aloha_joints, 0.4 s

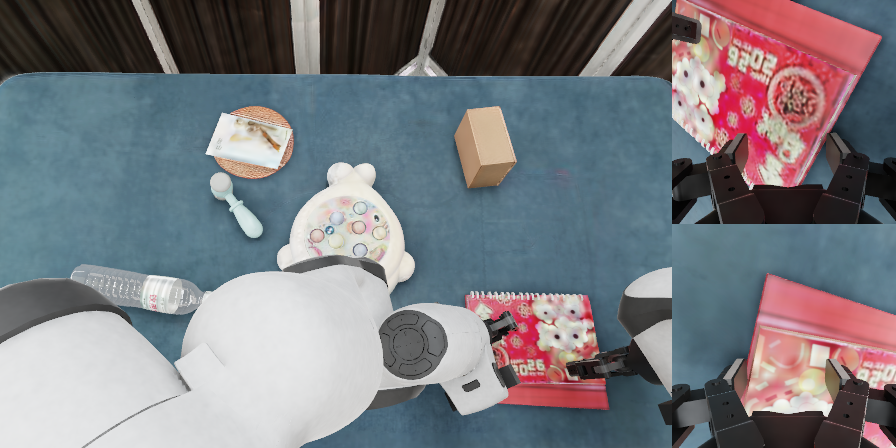R joints -35 10 4 -154 29 154 61, 321 -419 25, 0 26 -97, -28 93 25, 60. L joints -34 34 -11 -132 33 196 35, 352 -246 33, 16 -49 -85, -37 77 -52, 60. Camera 228 -3 815, 37 0 -93, 4 -100 2
[-0.597, 0.601, -0.195, -2.307, 0.574, 3.422, 0.602, 0.71, -0.611, 0.175, 0.075, -2.693, 0.499, 2.683, 1.067, 0.70]

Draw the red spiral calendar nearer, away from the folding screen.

[-0.474, 0.510, -0.280, -2.396, 0.648, 3.403, 0.596, 0.71, -0.631, 0.119, 0.028, -2.710, 0.436, 2.629, 1.058, 0.70]
